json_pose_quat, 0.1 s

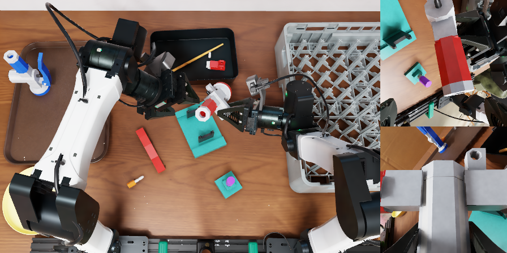R 340 -43 140, 23 95 -22, 64 -32 -70, 36. L 312 59 245, -3 -68 -73, 10 -73 68, 72. Camera 29 38 898, 34 1 -94, 1 -100 0
{"right": {"position": [0.340, -0.043, 0.140], "rotation": [0.545, -0.753, -0.208, -0.303], "gripper": 0.036}, "left": {"position": [0.312, 0.059, 0.245], "rotation": [0.366, 0.929, 0.042, -0.034], "gripper": 0.072}}

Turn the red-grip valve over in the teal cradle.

{"right": {"position": [0.336, -0.044, 0.122], "rotation": [0.540, -0.760, -0.206, -0.297], "gripper": 0.000}, "left": {"position": [0.343, 0.047, 0.220], "rotation": [0.378, 0.915, 0.119, -0.070]}}
